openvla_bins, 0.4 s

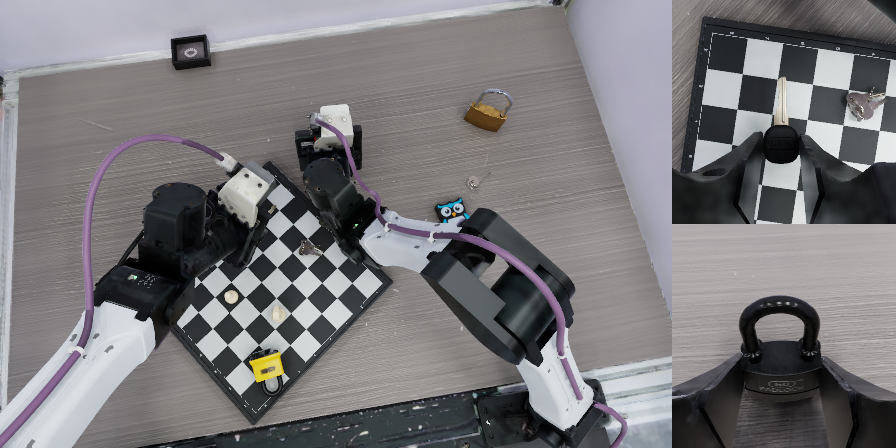R -16 -159 782, -10 -88 46, 99 -10 2, 54. L -127 2 688, 45 -40 80, 80 58 -16, 26. Camera 755, 0 -27 -96

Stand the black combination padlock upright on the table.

125 127 136 129 128 126 39 128 128 128 127 128 128 0
